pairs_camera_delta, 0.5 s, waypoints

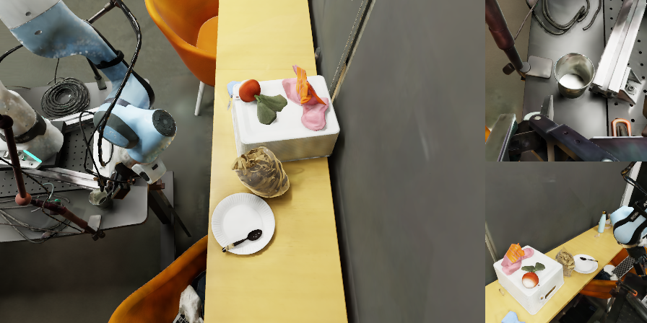R -393 59 1013, -62 43 66, -17 -89 42, 89. Camera 1190, 0 -45 -89

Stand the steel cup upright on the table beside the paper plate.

position x=+0 y=+11 z=-13 rotation rx=-1.9 ry=-3.2 rz=+0.0
